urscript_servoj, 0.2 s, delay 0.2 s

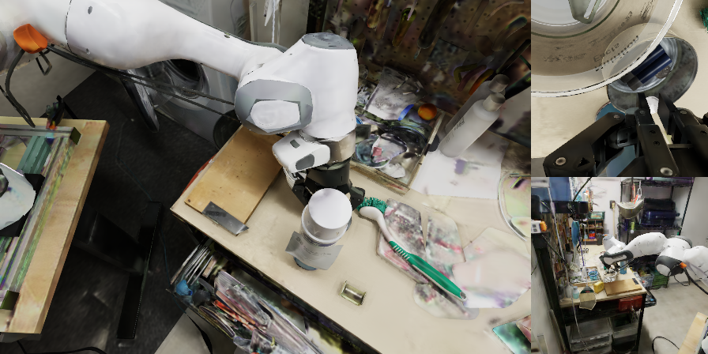R joints 22 51 -32 -67 1 122 109, 798 -66 50, 15 -39 -91, 93 -25 26, 16. Camera 687 -285 651, -3 45 -89, 100 6 0
servoj([0.3808, 0.8947, -0.5652, -1.1698, 0.0259, 2.1357, 1.8938])
rq_move(208)

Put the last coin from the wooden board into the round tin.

servoj([0.3690, 0.9204, -0.5671, -1.1314, 0.0256, 2.1404, 1.9140])
rq_move(255)
